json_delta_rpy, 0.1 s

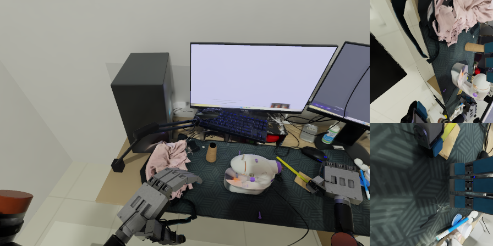R 534 -583 18, 13 -22 -97, -48 84 -26, 30, tips -98 -66 136, -97 -108 134, -71 -124 130, -45 -140 127. L 344 23 155, 0 -42 -91, 99 -10 5, 145, tips -105 36 147, -158 206 126, -127 222 126, -95 235 127. Base. Camera 128 1 743, 75 1 -66, 0 -100 -1

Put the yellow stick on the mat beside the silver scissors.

{"right": {"position": {"x": 0.9, "y": 0.2, "z": 0.0}, "grip": 0.24}}
